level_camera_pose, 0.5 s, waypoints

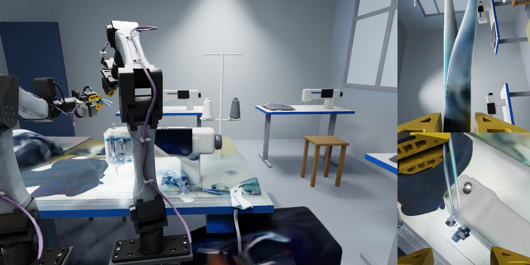R -294 77 824, -42 74 53, 74 -6 67, 33. L -386 116 895, 76 -4 65, -4 99 11, 16. Camera 467, 0 26 96, 100 0 0
R427519456458574553574494567033 L403529474576496565496599511016

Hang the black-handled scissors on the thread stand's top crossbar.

R419520460452570553568492572032 L404526473579489561497598521001
